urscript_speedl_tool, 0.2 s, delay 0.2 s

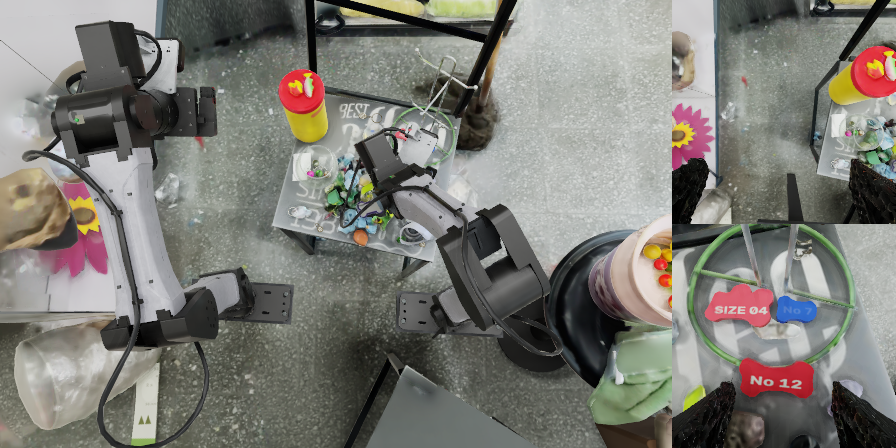R 125 950 321, 30 81 50, 88 -3 -47, 65. L -258 664 319, 1 89 46, 100 1 -3, 94. Camera 982, -3 98 21, 100 3 0

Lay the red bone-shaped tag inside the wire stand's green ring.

speedl(in_tool([-0.013, -0.001, 0.020, 0.00, 0.00, 0.00]), a=5) # right
rq_move(76) # right
speedl(in_tool([0.000, 0.000, 0.000, 0.00, 0.00, 0.00]), a=5) # left
rq_move(0) # left
